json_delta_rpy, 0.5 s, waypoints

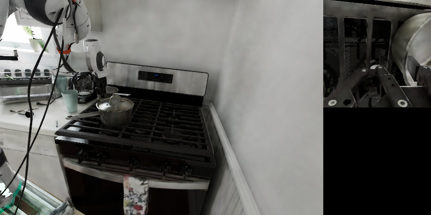R 629 99 139, 27 9 -96, 89 35 29, 39. Camera -118 -605 525, 85 33 -42, 40 -91 9

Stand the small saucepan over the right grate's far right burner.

{"arm": {"position": {"x": 7.0, "y": 8.3, "z": -7.7}, "rotation": {"roll": 1.4, "pitch": -1.0, "yaw": 0.2}, "grip": 0.00}}
